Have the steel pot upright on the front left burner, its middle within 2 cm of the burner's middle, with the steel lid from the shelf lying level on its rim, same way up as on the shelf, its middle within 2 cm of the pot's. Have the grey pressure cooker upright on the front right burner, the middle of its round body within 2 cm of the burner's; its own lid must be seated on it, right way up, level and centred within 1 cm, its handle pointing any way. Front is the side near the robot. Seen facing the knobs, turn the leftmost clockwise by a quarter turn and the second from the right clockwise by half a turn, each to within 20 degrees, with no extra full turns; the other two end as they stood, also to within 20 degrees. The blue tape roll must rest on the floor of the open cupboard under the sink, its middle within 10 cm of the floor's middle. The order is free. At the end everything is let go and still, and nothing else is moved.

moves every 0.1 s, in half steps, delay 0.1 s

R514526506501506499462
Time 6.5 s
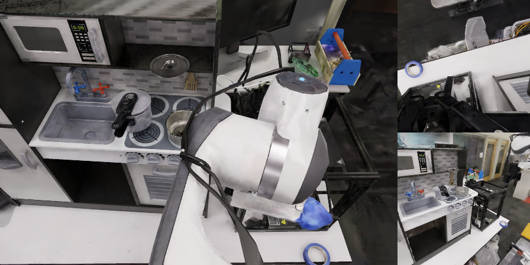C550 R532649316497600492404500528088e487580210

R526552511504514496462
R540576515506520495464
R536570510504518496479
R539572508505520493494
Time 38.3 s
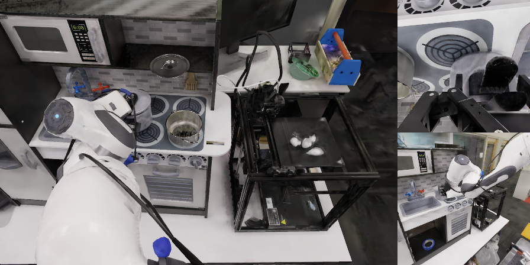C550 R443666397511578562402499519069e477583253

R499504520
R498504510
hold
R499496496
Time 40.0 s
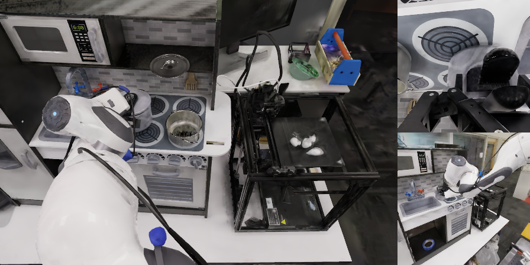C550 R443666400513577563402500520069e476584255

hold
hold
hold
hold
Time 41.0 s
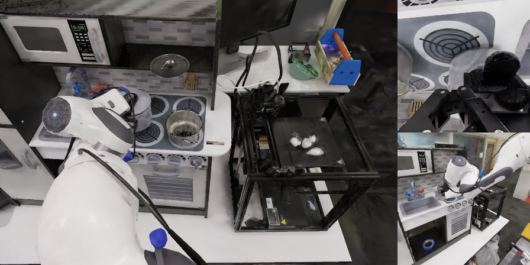C550 R443666399513577563402501520037e476584255

R499500501501498501464
R499500501501498501469
R499500501500500500470
R499500501500500500470
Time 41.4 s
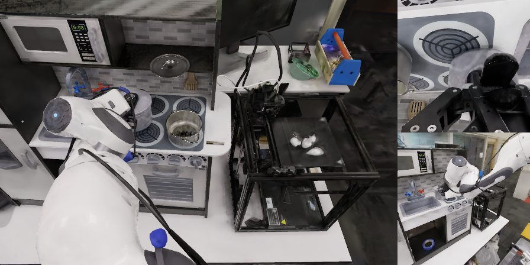C550 R443666399513577563402500520031e476584255

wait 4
R499484501
R500468503
R495466521500516500490
R488466540500532500490
R481472560500546500490
R469480579500552500490
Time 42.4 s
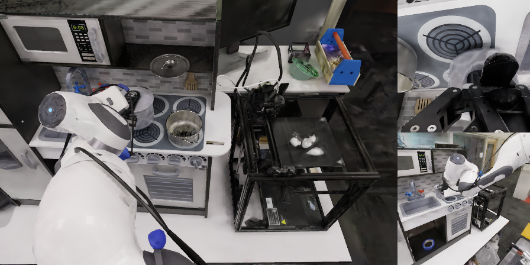C550 R444663400518577561404500528031e475584256

R464494594500556500490
R465504602501554499490
R469508588501540501490
R472512579501536501490
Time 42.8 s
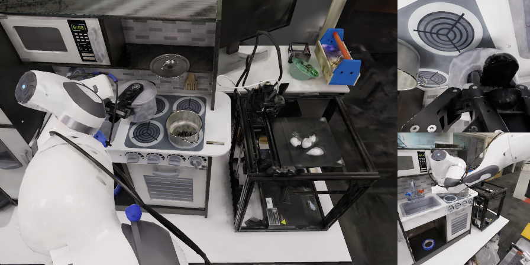C550 R441662410535576554415501553031e468591266

R477510567500532503490
R479506554500530503490
R476504548500526503490
R477504540498522504490
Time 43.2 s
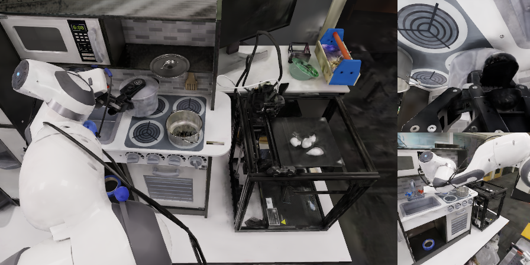C550 R440663417542576550423501564031e463599275

R477510529498516504490
R481516520497512503490
R484520512497508503490
R486524505497506503490
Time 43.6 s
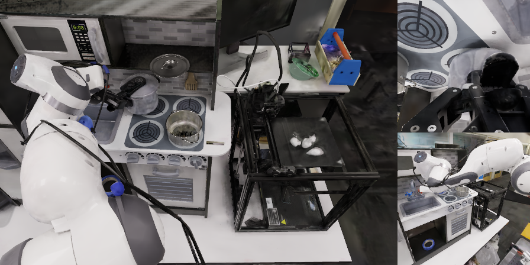C550 R439664420544576548426501567031e460603280

R486518502498506504490
R486512502498506504490
R486508502
R487506504
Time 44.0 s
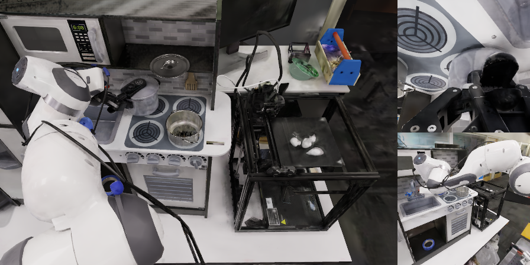C550 R439666420545576548427501568031e460604280

R487506504
R487506504
R487506504
R491504502
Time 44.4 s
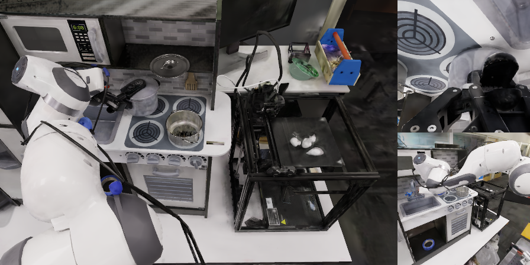C550 R438666420544577547427500569031e459605281

R494502503
hold
hold
hold
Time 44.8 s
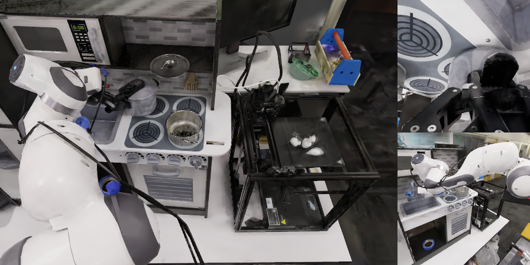C550 R437666421544577546428500569031e458606281

hold
R503502497
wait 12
R503502497500498500520
R503502497500498500520
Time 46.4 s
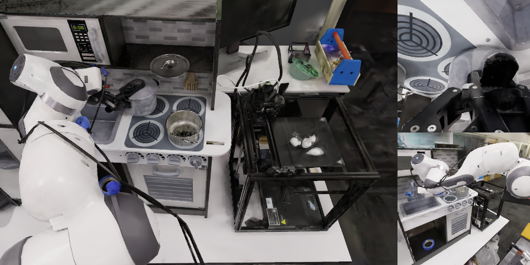C550 R437666421545577546428500569031e458606282

R501502499500498500520
R501500499500498500512
R497494500
R496492501
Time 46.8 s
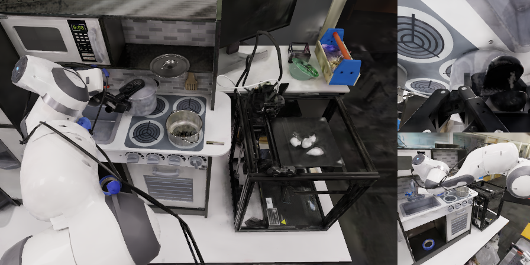C550 R438667421545577546428500569051e458606281

R496494501
R497496500
hold
hold
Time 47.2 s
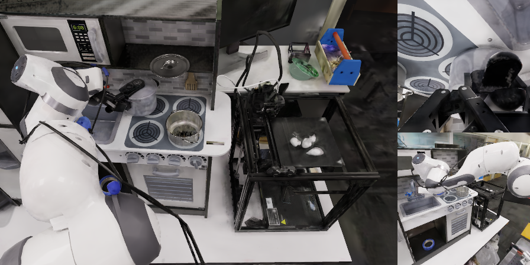C550 R438667421544577546428500569051e458605281

hold
R488484489
R478466479
R470450470
R469440460
R470438457
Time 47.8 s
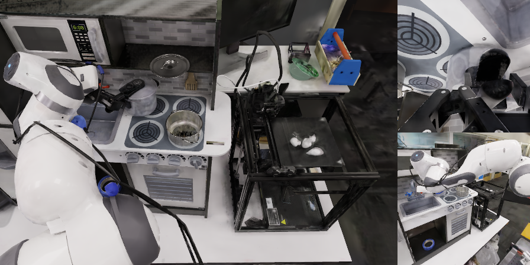C550 R433661418543577548427499568051e458604279

R471438456
R492444470494488500500
R511448485491472502500
R542464487488462505500
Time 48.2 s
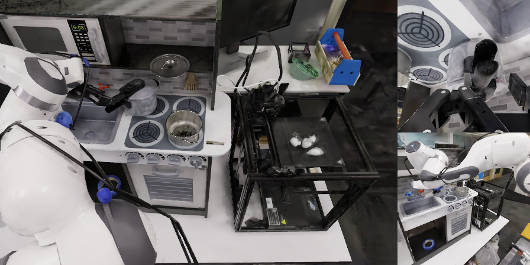C550 R429653414541577549424500565051e459600275

R563476483487456509500
R582494472484456509500
R590506459484456509500
R569510460487466506500
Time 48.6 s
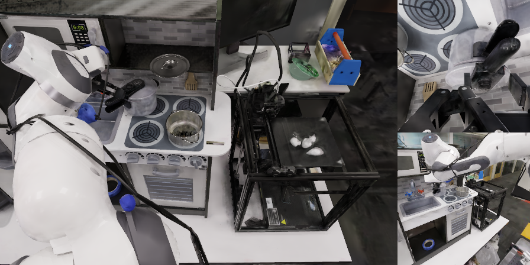C550 R440648413526582552410501543051e468592268

R566518457487470506500
R563524456487470506500
R569526460487470506500
R580526460488470505500
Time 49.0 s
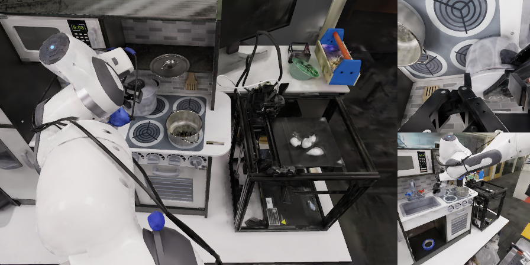C550 R451651408515585550404502527051e476587261

R584526459488472505500
R579526459490474504500
R557518467493480504500
R545514473493482504500
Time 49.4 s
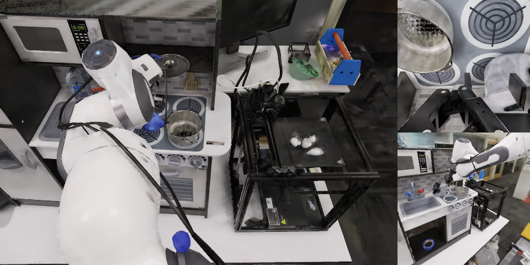C550 R463655403509588547401502515051e480584256

R537512478494484505500
R532510482496486504500
R530508486496490504500
R526506490497492503500
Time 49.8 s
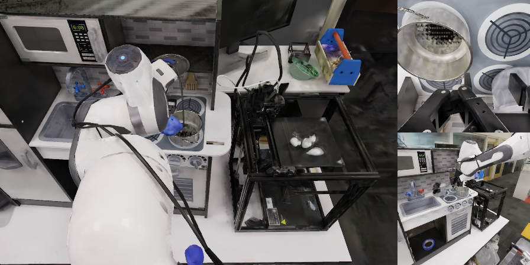C550 R470657399504590544400502506051e482583253

R520504493498494504500
R517502495498494504500
R517500495498494504500
R519500497498494504500
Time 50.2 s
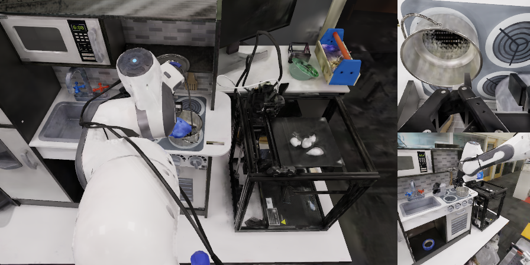C550 R473659397502590543400502502051e483582252

R519498497498496504500
R514498501
R508496500
R503494503
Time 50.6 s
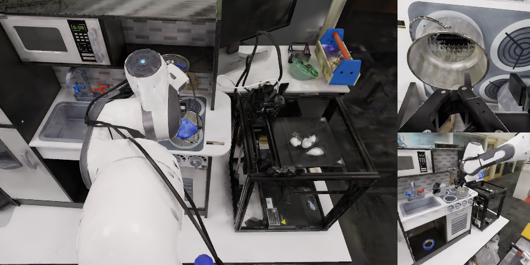C550 R475660396501591542400502500051e484582252

R501494504
R501494504
R501494504
R501494504
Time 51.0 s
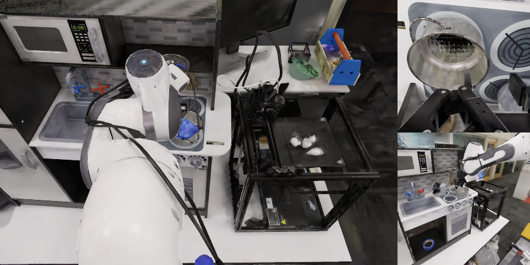C550 R475660396500591542400501500051e484582252

R501494504
R501496504
R501498504
R501498504
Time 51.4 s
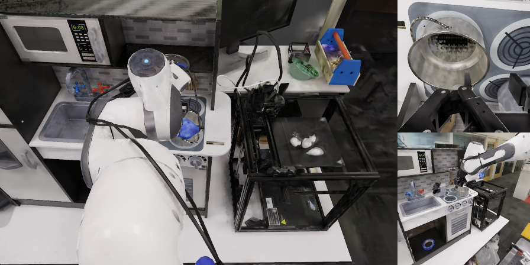C550 R476659396500591542400500500051e484582251

R498498504
R498498504
R498498504
hold
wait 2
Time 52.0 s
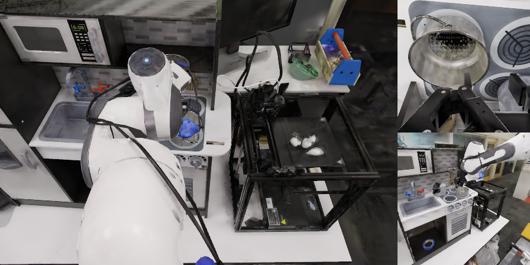C550 R476659397500590543400500500051e484582251

hold
R499504501
R499504501
R499504501
hold
R499504501
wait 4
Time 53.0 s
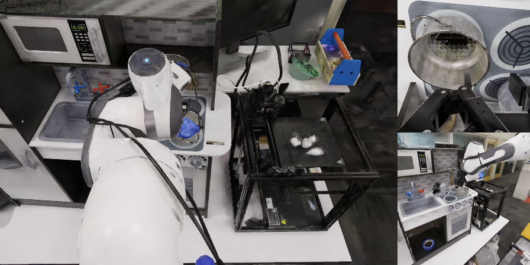C550 R476659397500591542400500500051e484582252

hold
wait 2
R500524500
R499542501
R499552501
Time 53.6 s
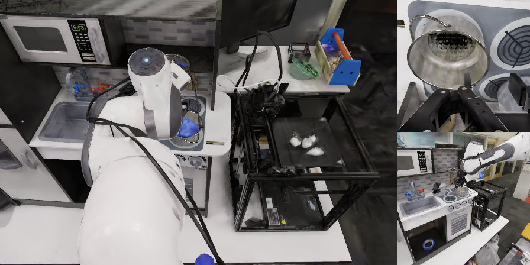C550 R475661397500591541400500500051e484582253

R498552507
R500546508
R500536508
R501524504
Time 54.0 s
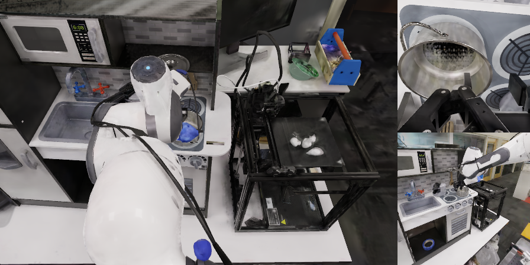C550 R475668399500592540400500499051e483584256

R501518504
R501516504
R501516504
R503520506
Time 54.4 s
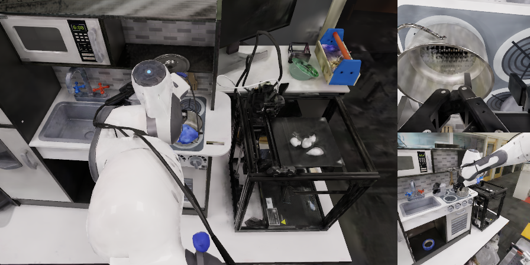C550 R475670400500592540400500499051e483584258

R503520506
R503518506
R503512503
R501506501
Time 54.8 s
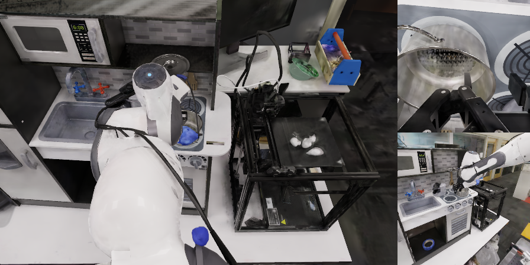C550 R475673400500592540400500499051e483585259

hold
hold
hold
R503500500506500500460
R503502497503500500460
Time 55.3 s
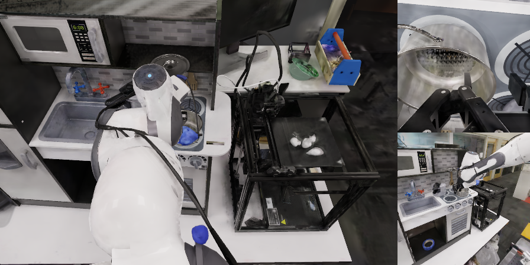C550 R475673401500591541400500499049e483585260

R503504494503500500460
R503502494500500500467
R503500494500500500482
R503496494500500500493
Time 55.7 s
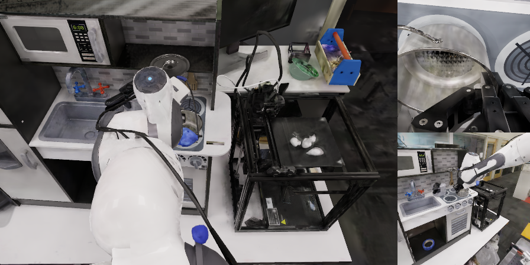C550 R475674401500591542400500499006e483585259

R503496494
R503496494
R503496494
R503496494
R502496496
R500496497
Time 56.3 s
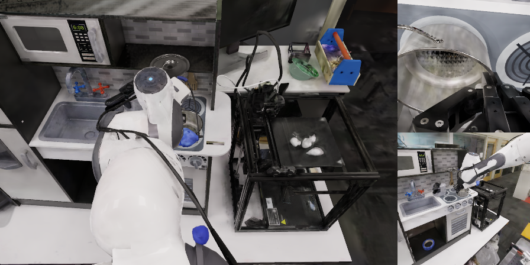C550 R475674401500591542400500499005e483585259

R499496499
R499486499
R499476501
R471472489500492500496
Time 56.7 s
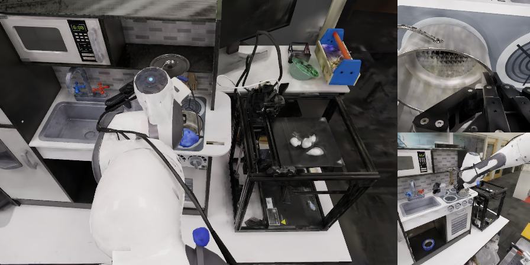C550 R475673400500590543400500500005e483584258

R445472475500484500496
R440480473497484500496
R427486467497480500496
R420490468497476500496
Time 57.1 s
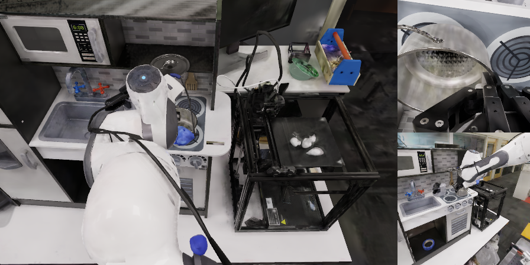C550 R468669398497590543400500492005e483583255

R433494474497478500496
R425498479497476500496
R424502485497476500496
R431502489497478500496
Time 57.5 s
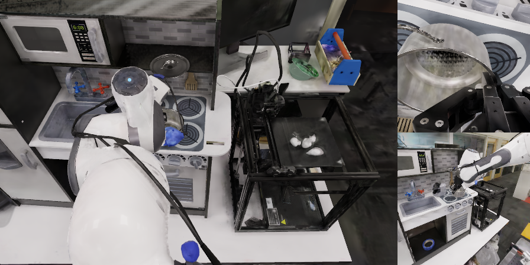C550 R457668395492590543402500481005e481583253

R435506497497480500496
R445510504497482500496
R451512509497484500496
R457514512497486500496
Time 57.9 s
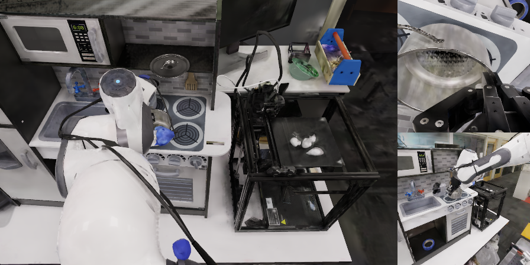C550 R449669393488590542404500471005e480583253

R461514516497488500496
R464514519497490500496
R471512521497492500496
R476514524499494501496
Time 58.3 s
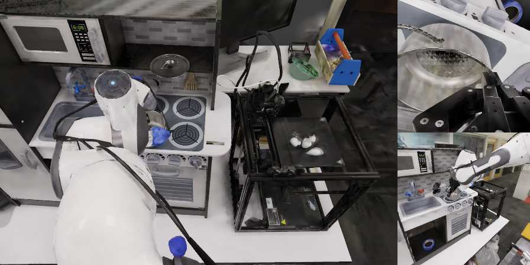C550 R446670392487590541406501467005e480583254

R482516525
R483520526
R485518525
R485514525
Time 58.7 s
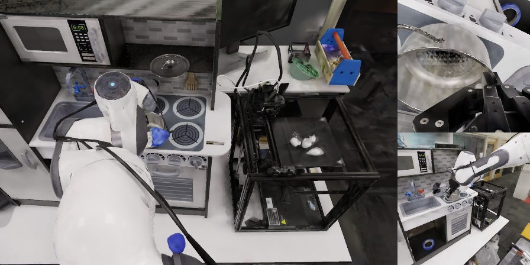C550 R445672392486591540406501466005e480583254

R485510525
R485506525
R485506525
R486504523
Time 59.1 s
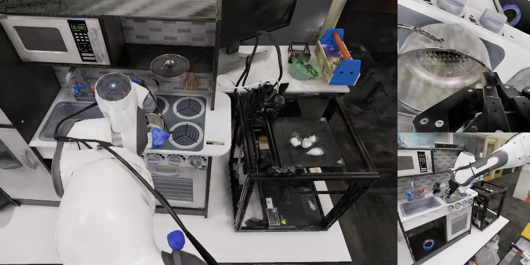C550 R445673393486591540406501466005e479584256

R489504518
R494502514
R498500507
hold
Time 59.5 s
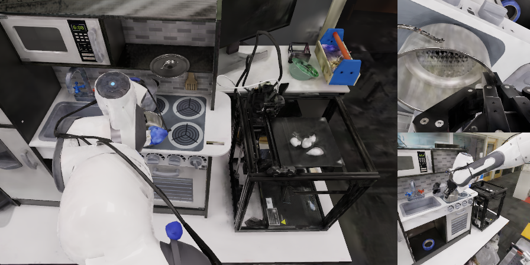C550 R443674396485590540406500465005e479585258

R502496496
R503498494
R502498493
R502498493
R502498493
R502498493
R502498493
R502498493
R502498493
R502498493
R503498494
R503500494
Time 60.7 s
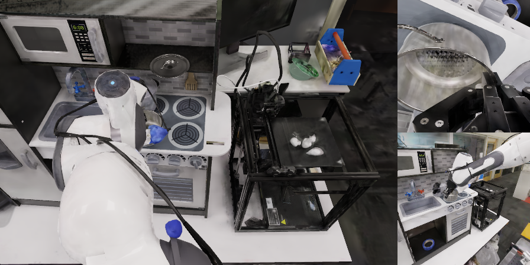C550 R443673396485590540406500465005e479585258

R503502494
R503502494
R503502494
R502502496
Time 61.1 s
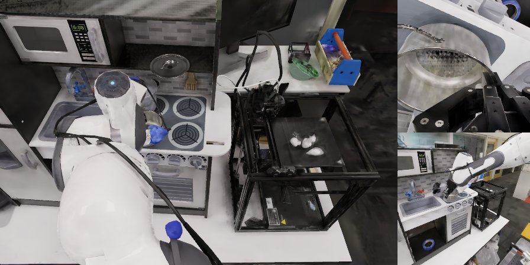C550 R443673396485590540406500465005e479585258

hold
hold
hold
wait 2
R500498500500500500540
